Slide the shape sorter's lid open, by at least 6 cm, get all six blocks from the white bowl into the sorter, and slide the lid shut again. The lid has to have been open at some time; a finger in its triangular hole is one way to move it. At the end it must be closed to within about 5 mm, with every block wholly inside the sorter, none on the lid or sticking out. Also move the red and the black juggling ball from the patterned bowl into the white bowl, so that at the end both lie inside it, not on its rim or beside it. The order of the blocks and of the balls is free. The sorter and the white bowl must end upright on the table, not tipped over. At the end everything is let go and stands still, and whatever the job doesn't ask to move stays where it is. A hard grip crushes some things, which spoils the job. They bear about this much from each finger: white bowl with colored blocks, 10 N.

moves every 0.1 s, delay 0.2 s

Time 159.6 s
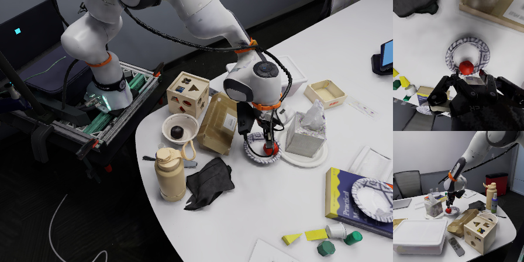C551 R567687385524597499507499600064e465557423

hold
hold
hold
hold
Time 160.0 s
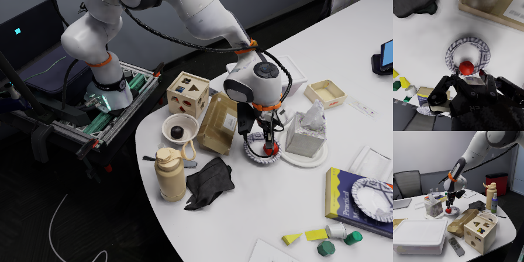C551 R567687384524597499507499600064e466557423

hold
hold
R503506500500498500500
R506512500500496500500
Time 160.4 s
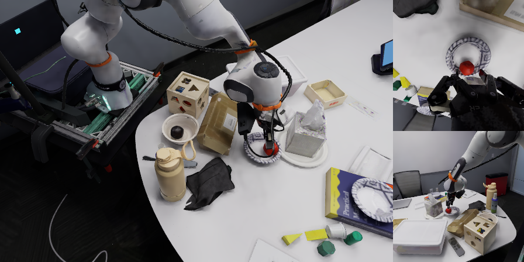C551 R567687384524597498507500600064e466557423

R509518500500494500500
R511522499500492500500
R511523498499494500500
R510522497499495500500
R509520497499497500500
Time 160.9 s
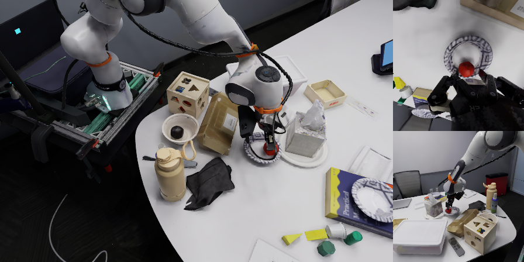C551 R569692385523597500503499600064e468561421

R508518498499497499500
R508517498
R507517499
R506511499
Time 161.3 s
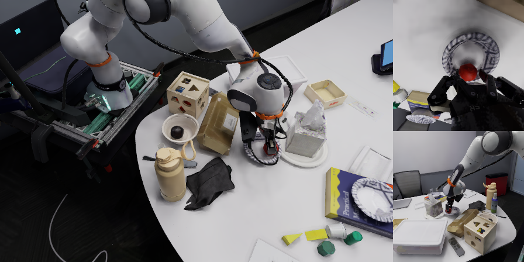C551 R571698385523597500502500600064e471565420

R504505499
R503500499499498500460
R502498499499498500460
R501498499500498500460
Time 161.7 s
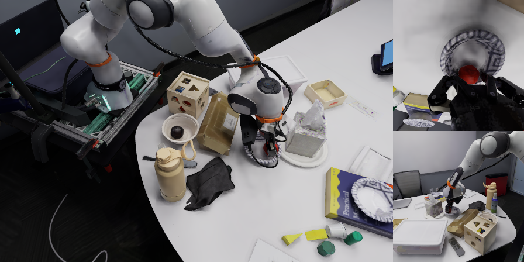C551 R572701385523597500502500600062e472568420

R500499500500498500460
R499500500500498500460
R499500500500498500460
R499500500500498500460
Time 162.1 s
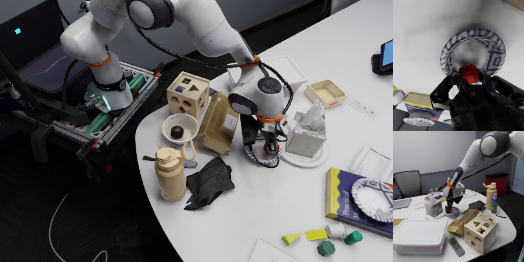C551 R572701384524597500502500600049e472568420

hold
hold
hold
hold
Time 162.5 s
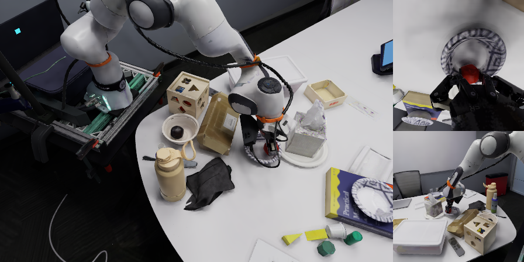C551 R572701384524597500499501600049e472568420

R499489501
R499478501
R494462502
R488448504501501501490
R471436509501503503490
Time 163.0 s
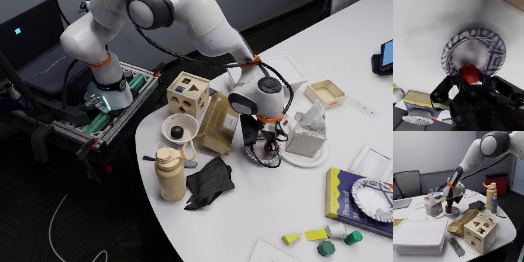C551 R573698384525597499499501600049e471565420

R454430514502504505490
R455447514502504505490
R448447516502505505490
R443446517501505505490
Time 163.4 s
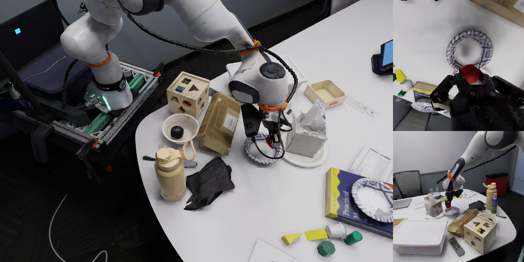C551 R569682384524597500500500600049e464556423

R437441519501506506490
R448452516501505505490
R447448517501505505490
R444446518500505505490
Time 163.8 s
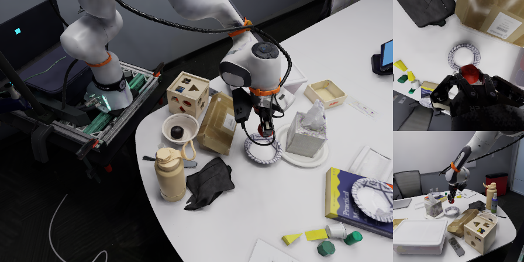C551 R559670386521598500502499600049e455545426

R439441518500506506490
R432438519499506506490
R445453516499505504490
R441456517499505504490
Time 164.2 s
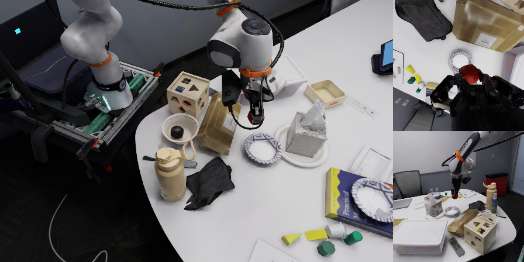C551 R546653389517599501506497600049e440535433

R441468517499505505490
R439474516499505505490
R439478516499505504490
R450483513499504503490
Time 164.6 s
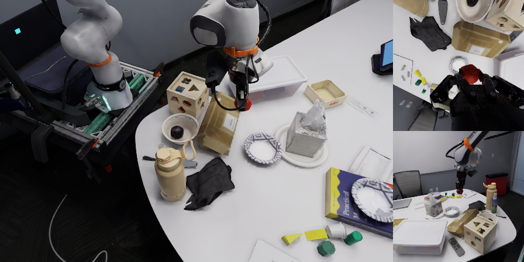C551 R532642393514599502509497600049e425529438

R449488513499504503490
R446491513498504503490
R442494513498505504490
R450494510498504503490
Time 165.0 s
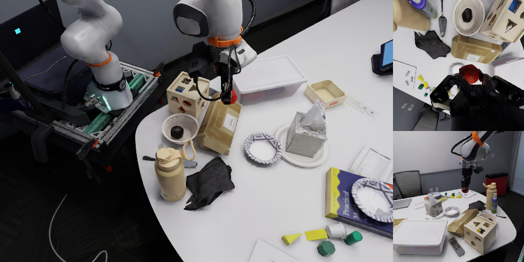C551 R520639396512599502510497599049e414527443

R449496510498505503490
R447498511498505503490
R442501512499505503490
R452500510498504503490
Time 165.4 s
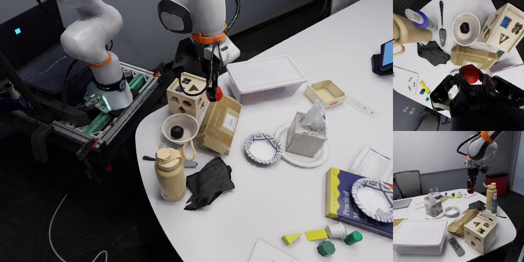C551 R510639398510600502512497599049e405526446

R454508509498505503490
R457517508498505503490
R459522508498505503490
R468531505498505503490
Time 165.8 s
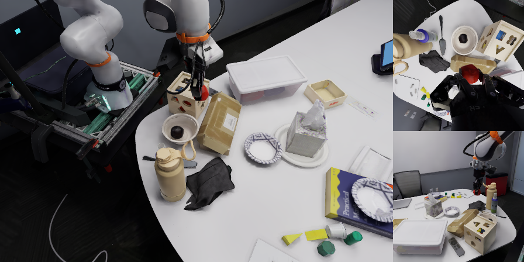C551 R497642401507600502515497599049e397527450

R478537502497505502490
R484543500497505501490
R490535498497504501490
R494538497497504502490
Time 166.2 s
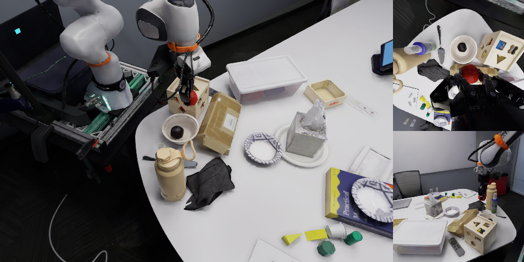C551 R489652403504600502518497598049e396527450

R497541496497504502490
R499545496497504502490
R499539496498504502490
R499536497498503502490
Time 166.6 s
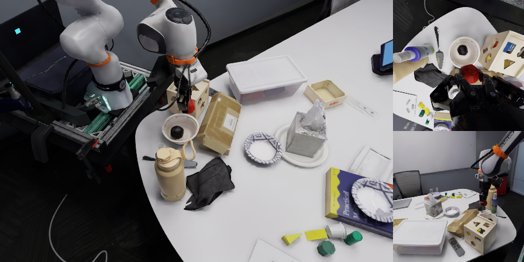C551 R488663403502600502520498598049e403527447

R501530497498503501490
R501526498497503501490
R501522498498503501490
R501519499498503501490
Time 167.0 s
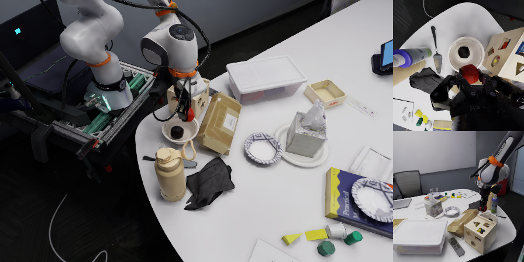C551 R487673403500600502522498598049e413527442

R502513499498502500490
R503511499498502500490
R504509499498502499490
R504509499498502499490
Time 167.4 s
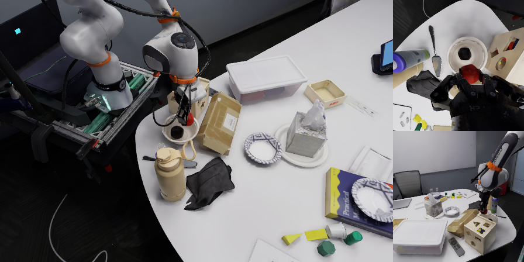C551 R487678403499600502522498597049e418528440

R504510499498502499490
R503509500
R503506500
R503503500
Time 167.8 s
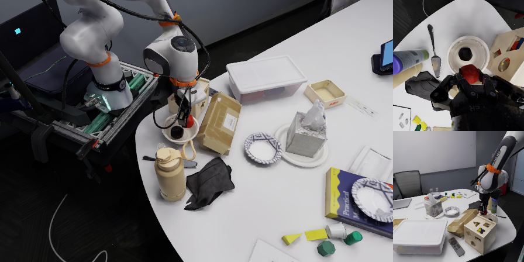C551 R487680403499600501522499597049e421528439

R504501500
R504500500
R504499500
R503500500
